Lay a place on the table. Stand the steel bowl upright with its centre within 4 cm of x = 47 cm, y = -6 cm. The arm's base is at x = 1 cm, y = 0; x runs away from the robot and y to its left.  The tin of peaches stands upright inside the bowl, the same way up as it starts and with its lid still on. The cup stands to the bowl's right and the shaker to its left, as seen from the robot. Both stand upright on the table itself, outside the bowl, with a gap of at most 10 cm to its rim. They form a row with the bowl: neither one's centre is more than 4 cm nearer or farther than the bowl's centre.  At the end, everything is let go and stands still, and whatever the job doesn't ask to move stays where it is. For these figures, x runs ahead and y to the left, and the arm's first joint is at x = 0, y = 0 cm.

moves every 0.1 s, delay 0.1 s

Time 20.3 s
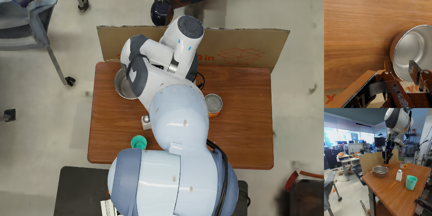C574 R487805361471596498405471492033e502674265

R502502501
R501501501
R501500501
R501500501
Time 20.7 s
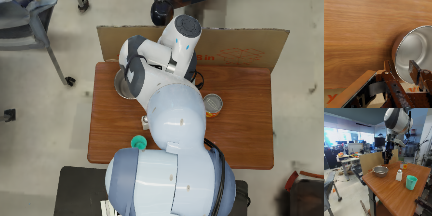C574 R488805361473596497404473492033e501674265

hold
hold
hold
hold
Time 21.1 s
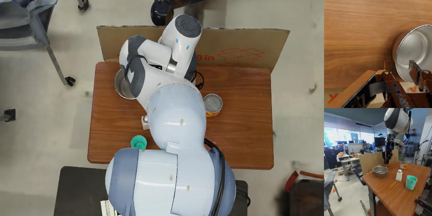C574 R488805362474596498404473493033e501674265

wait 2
R497510502
R495520504
R492528503
R491532502
